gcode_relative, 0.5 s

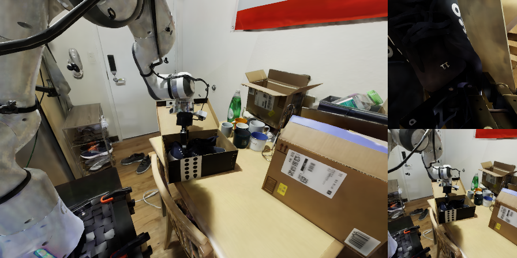R 476 88 122, -26 -43 -86, -54 -67 50, 14. Camera 181 -390 539, 51 72 -48, 82 -57 3

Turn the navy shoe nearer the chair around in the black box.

G91 G1 X-0.6 Y-0.8 Z-17.8 A0.1 B-0.2 C-0.1 S0.0
